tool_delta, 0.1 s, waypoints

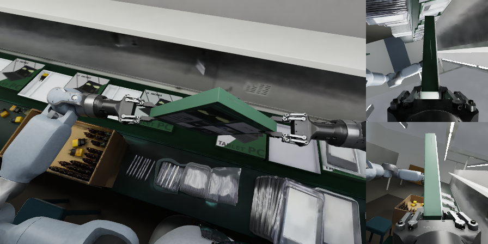R 230 428 247, -98 9 17, 14 -29 95, 33. L -73 429 291, 99 -4 -16, 14 -30 94, 32. Camera 932, 0 85 52, 100 0 0

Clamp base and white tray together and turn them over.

R524509516502498481488 L482504484495502518468
